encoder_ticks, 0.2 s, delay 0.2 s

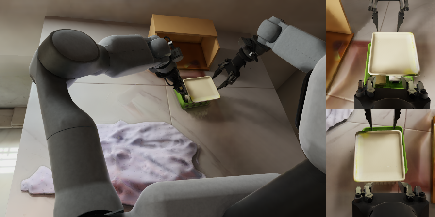R joints 47 53 -112 54 54 10 -72, 597 -283 86, -5 32 -95, 99 16 0, 60. L joints 143 77 -88 -70 -82 21 28, 568 -130 78, 11 -62 -78, -98 -18 1, 60. Camera -12 202 857, 51 -24 -83, -12 -97 21
2584,2652,775,2663,2663,2160,1231,60,3677,2924,1052,1253,1119,2291,2366,60

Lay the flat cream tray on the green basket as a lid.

2553,2699,792,2654,2678,2149,1250,60,3678,2883,1062,1242,1132,2263,2372,60
